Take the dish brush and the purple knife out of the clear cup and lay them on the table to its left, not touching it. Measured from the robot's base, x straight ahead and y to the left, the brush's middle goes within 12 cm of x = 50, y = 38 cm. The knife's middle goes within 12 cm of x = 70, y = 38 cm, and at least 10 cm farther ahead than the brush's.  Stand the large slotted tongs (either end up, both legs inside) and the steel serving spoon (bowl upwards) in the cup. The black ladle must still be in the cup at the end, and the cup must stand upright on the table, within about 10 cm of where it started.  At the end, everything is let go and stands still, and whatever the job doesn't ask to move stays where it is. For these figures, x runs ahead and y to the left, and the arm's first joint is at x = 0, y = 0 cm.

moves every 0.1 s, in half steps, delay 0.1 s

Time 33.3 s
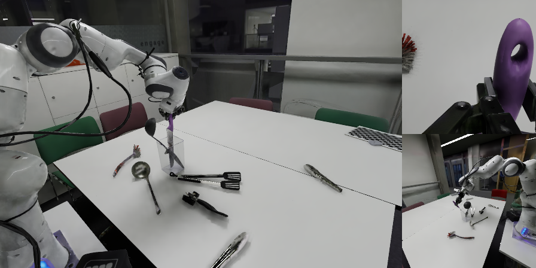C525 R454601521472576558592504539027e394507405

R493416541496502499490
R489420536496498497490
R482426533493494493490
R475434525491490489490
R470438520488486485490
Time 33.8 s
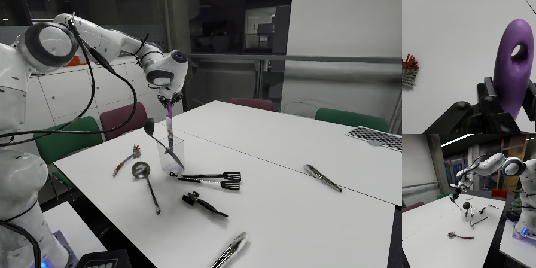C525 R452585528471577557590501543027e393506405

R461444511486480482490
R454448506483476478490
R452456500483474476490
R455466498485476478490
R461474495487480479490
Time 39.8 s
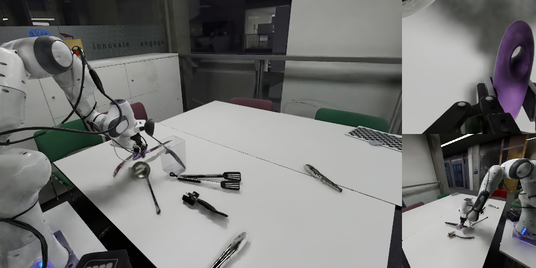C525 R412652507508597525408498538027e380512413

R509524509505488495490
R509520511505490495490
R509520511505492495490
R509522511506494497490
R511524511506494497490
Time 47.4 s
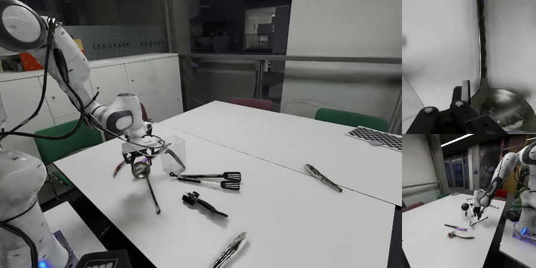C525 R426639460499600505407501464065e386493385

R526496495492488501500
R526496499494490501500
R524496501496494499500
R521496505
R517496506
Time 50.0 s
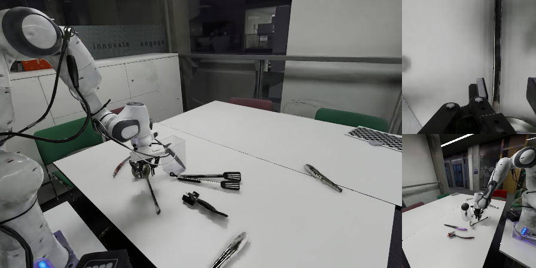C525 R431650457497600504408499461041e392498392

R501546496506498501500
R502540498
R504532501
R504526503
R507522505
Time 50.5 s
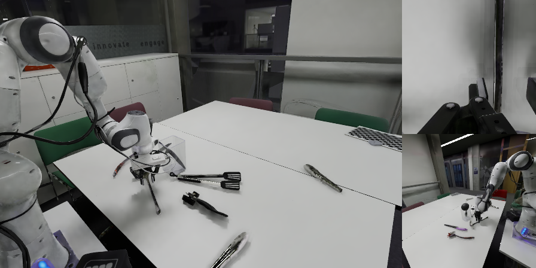C525 R431657456496600505408498462041e394501397

R507520505
R506522503
R506520503
R506514501
R506508501
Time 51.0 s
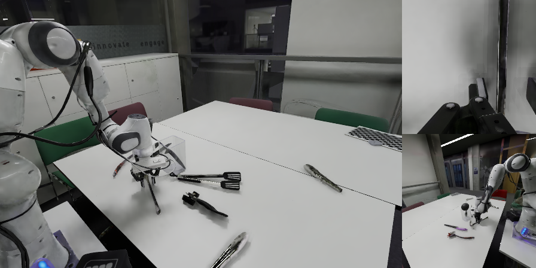C525 R431661457496600505408498462041e396503400

R506504501
R506502501
R506500501
R504500499
hold
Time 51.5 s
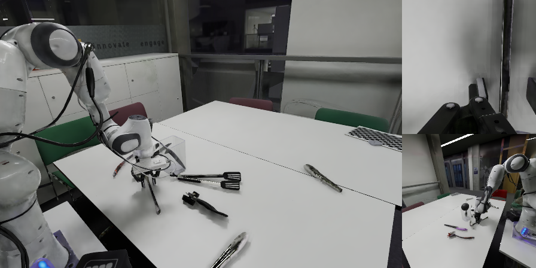C525 R431661457496600506408499461041e396504400

hold
hold
hold
R500500498500500500460
R500500498500500500460
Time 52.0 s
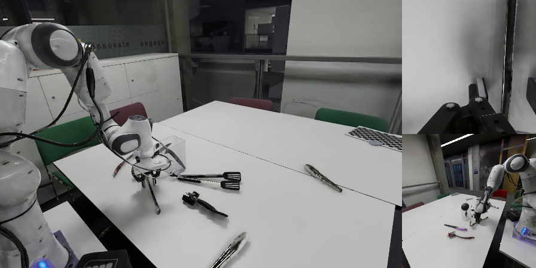C525 R432661457496600507408499460037e396504400

R500500498500500500463
R500500498500500500473
R500500498500500500482
R498500498500500500491
R498500498500500500491
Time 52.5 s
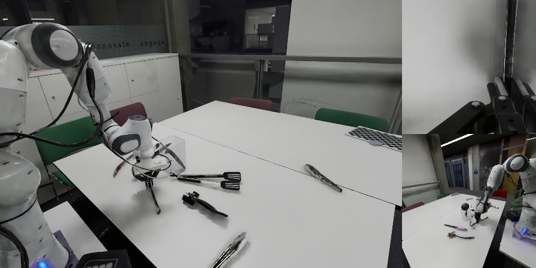C525 R432661457496600507408499460010e396504400

R498500498500500500491
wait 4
R498492496
R499486492
R498470488
R498456484
R500432484502498502491
R500412486506498501491
R500388486511494505491
R498370484517492506491
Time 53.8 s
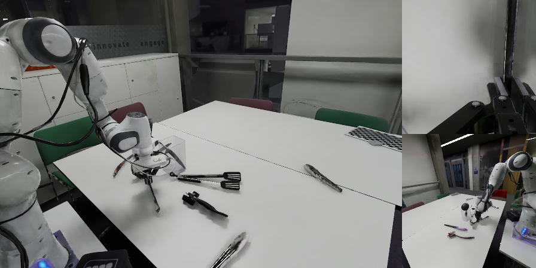C525 R432654456497599509408501460010e394499393

R494358487524490511491
R489350491530488512491
R486346498536484513491
R482342504542482515491
R486344516544480516491
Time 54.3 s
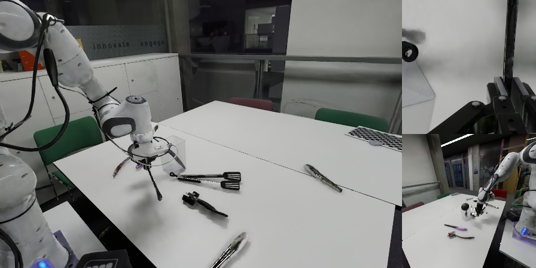C525 R433631457490596527411503454010e387491376

R489346526544480516491
R497350537543484517491
R504352550541486517491
R513354567539488517491
R520358580537490517491
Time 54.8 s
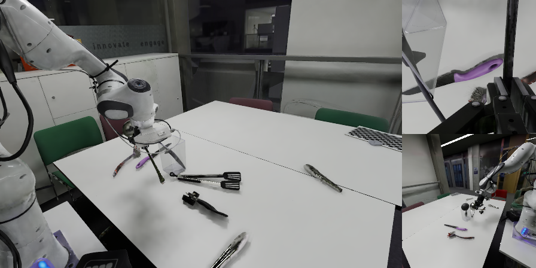C525 R433609462480586547414508449010e381487362

R530364593533492518491
R535368602529494518491
R538378606527494521491
R540390610527496521491
R542408605529496524491
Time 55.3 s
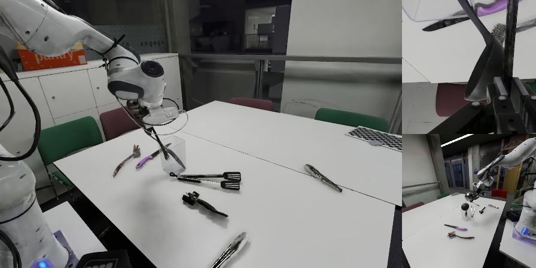C525 R439584479471571564414510450010e382487362

R542420603531496524491
R541432598534496528491
R540440594534496528491
R529458569525496521491
R528464563527496521491
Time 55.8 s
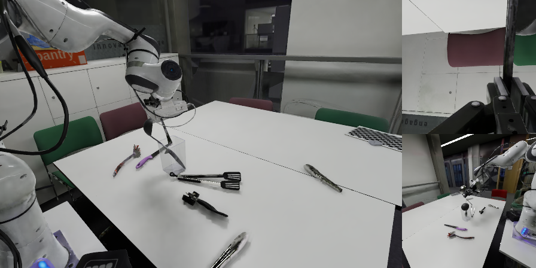C525 R446573494463551577412507453010e389489371

R524464559529496522491
R521464550527496521491
R522468544525496519491
R519468540524496517491
R517468538522496515491
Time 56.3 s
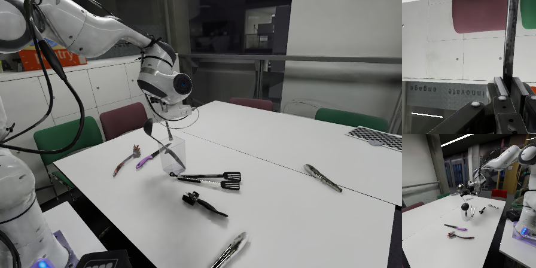C525 R449571501459536584411504455010e394492377

R512472529518494512491
R509472525515494510491
R507470523515494510491
R507470525515494510491
R507472521513494508491
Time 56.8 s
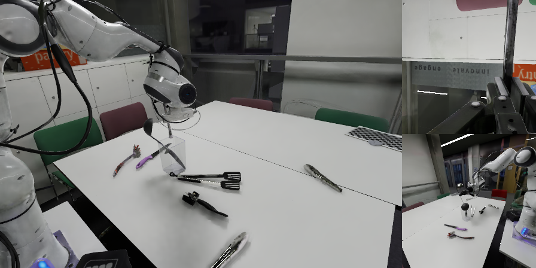C525 R451569505458524588410501457010e398494381

R507472521513494508491
R507472521513494508491
R504474518511494507491
R502476514509494505491
R499478510506492503491
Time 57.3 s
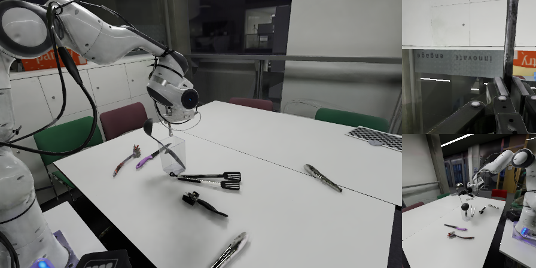C525 R452568508458519589409500458010e399496383

R497476508506492501491
R497476506506492501491
R497476506504492501491
R499482504504494501491
R501490504
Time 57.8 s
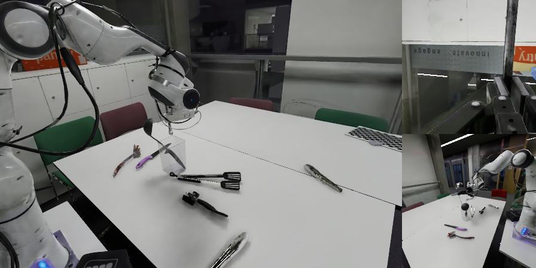C525 R452566509456516588410501455010e400496384

hold
hold
hold
hold
hold
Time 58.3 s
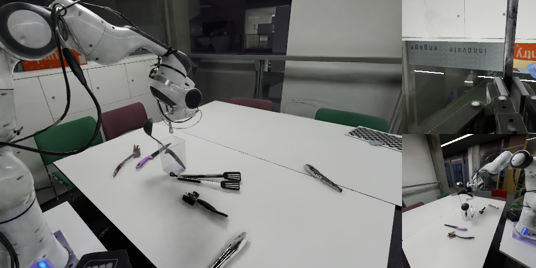C525 R452566509455515588411501454010e401497385

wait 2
R498508498
R498516496
R499536496
R501552494
R503574492
R503588490
R505598489
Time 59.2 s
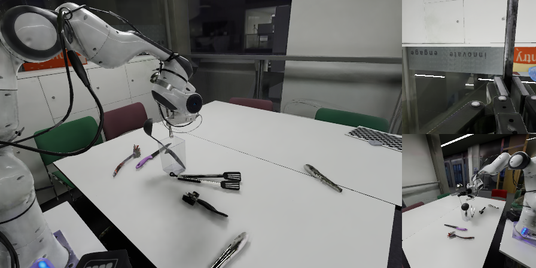C525 R453574508454517587411499454010e403499388

R505600491
R507596491506502497491
R507590493506502497491
R509582495506504497491
R512574496508504497491
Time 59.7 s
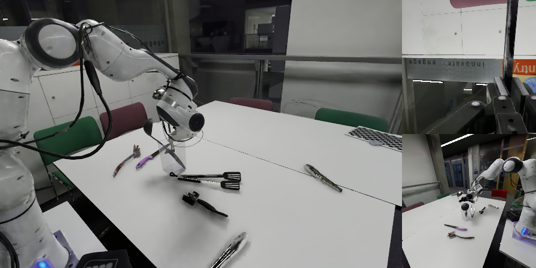C525 R453593507454518587412498453010e408505394

R512552498508504497491
R512544500508502497491
R514538502506502497491
R515534504506502497491
R513524504508502497491
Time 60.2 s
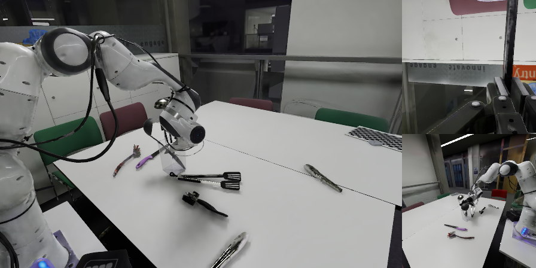C525 R454603506454519587412498453010e411509398

R510522503508502497491
R510520503508504497491
R510520503508504497491
R508518503508504497491
R508514503508502497491
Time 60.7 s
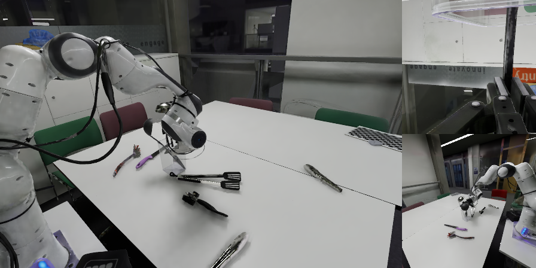C525 R454607507454518587412498453010e413512400

R508514503506502499491
R510514503506504499491
R510510501506504497491
R508506501508504497491
R508500501508504497491
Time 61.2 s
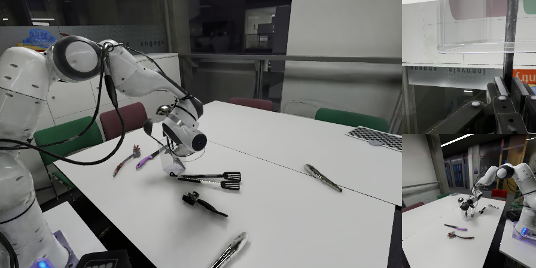C525 R454610507454519587412498453010e414514401

R506498501508504497491
R506498501508502497491
R506498501506502499491
R506498501
hold
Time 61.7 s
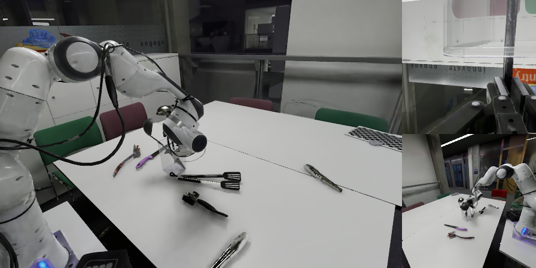C525 R455610507455517587411500454010e414514401

hold
hold
hold
hold
hold
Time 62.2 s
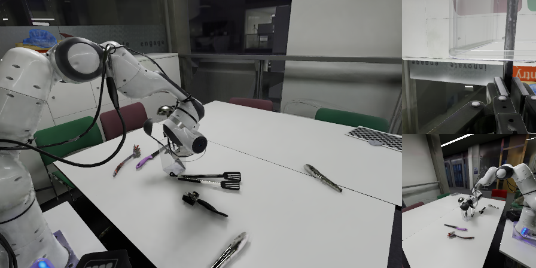C525 R455610507455516588411500454010e415514401

hold
hold
R500502498500500500536
R500502498500500500536
R500502498500500500534
R500502498500500500525
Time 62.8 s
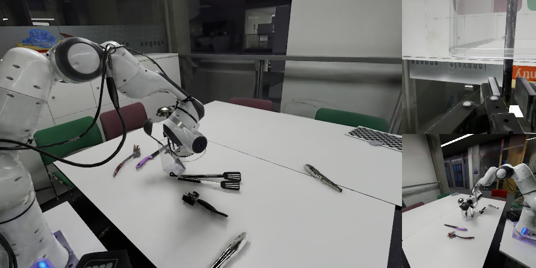C525 R455610507455516588411500454029e415514401

R500502498500500500517
R498502498500500500508
hold
hold
hold
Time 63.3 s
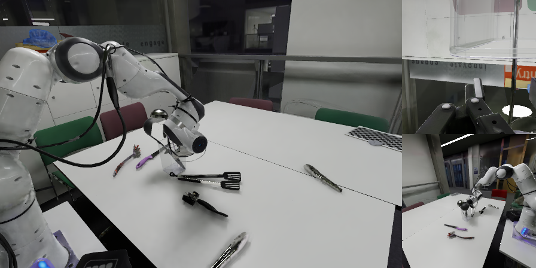C525 R455610507455516588411500454046e415514401

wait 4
R503498492
R506498485
R514494470
R520492455
R526490438498502500500
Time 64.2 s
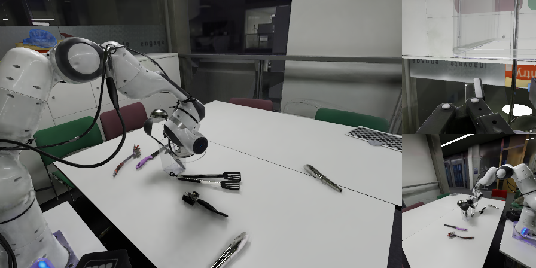C525 R457610505455515588411500455046e416514400

R529488426
R530488417492502501500
R529486414488504504500
R526486420483508508500
R523488426479512513500
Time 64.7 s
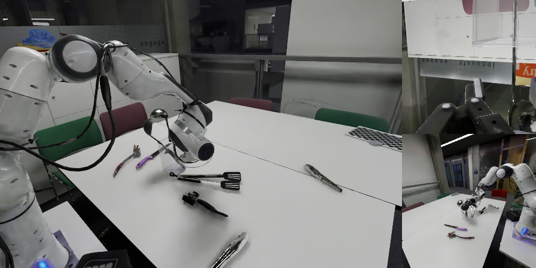C525 R466610493460516590409499459046e417513397

R518494439472518520500
R517502447467522524500
R515510458463526527500
R515512464461530527500
R516514468459532529500
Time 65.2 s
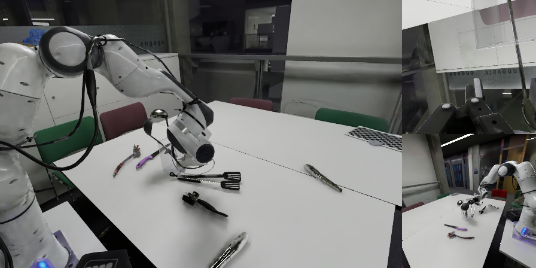C525 R472612485470525592405481474046e415508393

R516512472459534529500
R519510473459536529500
R521510473461536529500
R520510471461538529500
R522512469461538529500
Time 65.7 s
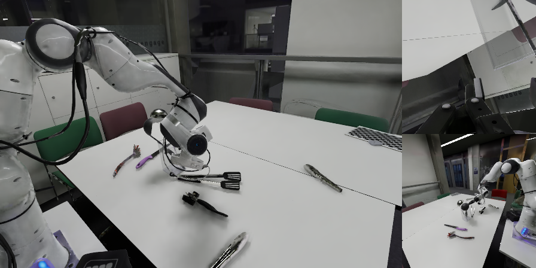C525 R476616482481540590407464497046e411505391

R522512469461538529500
R522512467461536529500
R522512467461536529500
R524512467461536529500
R526512466461536529500
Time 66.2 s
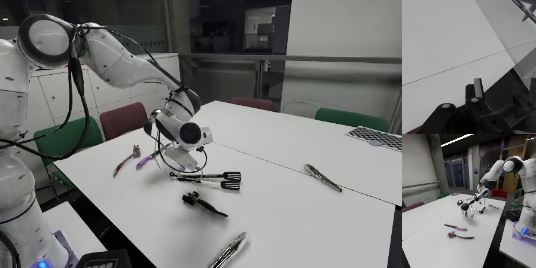C525 R482621477493557582419449529046e407503392

R528512468461536527500
R533512472461536527500
R537510473461538525500
R539512477461538525500e497504508
R541514476461538525500e500508514
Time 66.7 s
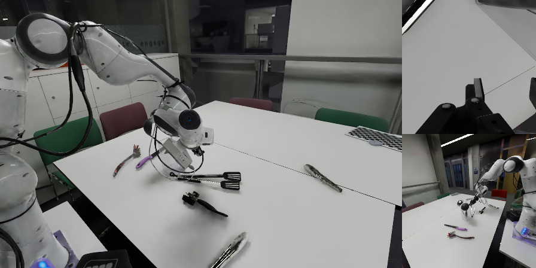C525 R485624472496571570435445553046e405503393

R544518478461538523500
R546520480461538523500
R548524480461540523500
R550524481460540521500
R550524481460540521500
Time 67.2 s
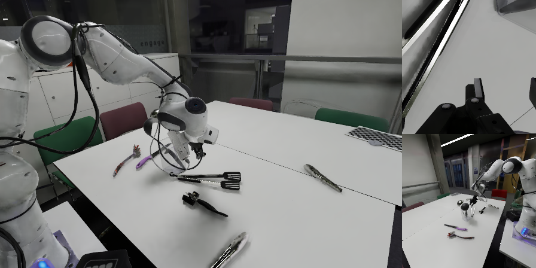C525 R490628467495585552461451578046e406505396

R548522484461538523500
R548520484461538523500
R550520481461538523500
R550520481461538523500
R550520481459538524500
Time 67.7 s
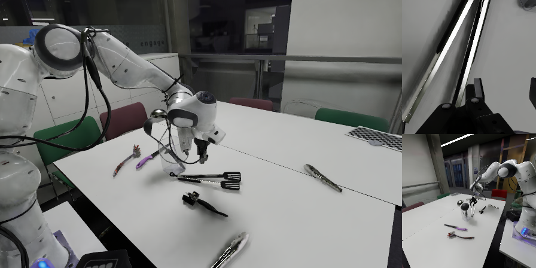C525 R494633463488593535487464592046e408511402

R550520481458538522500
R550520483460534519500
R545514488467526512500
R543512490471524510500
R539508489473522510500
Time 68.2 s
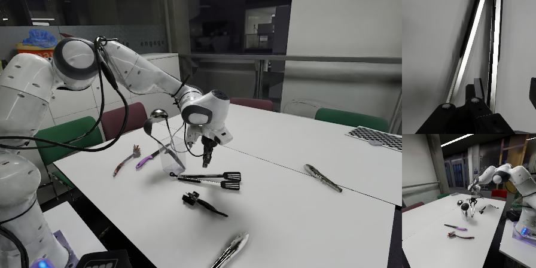C525 R498636461480596521506480598046e412519408

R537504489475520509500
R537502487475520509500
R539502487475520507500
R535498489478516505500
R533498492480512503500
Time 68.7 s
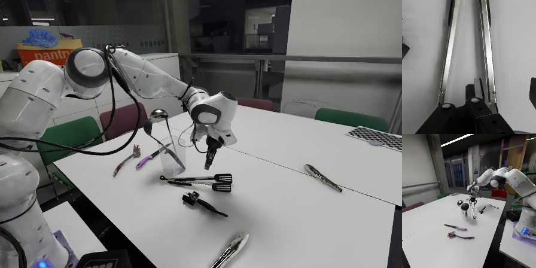C525 R501639459473595513518492598046e417526410

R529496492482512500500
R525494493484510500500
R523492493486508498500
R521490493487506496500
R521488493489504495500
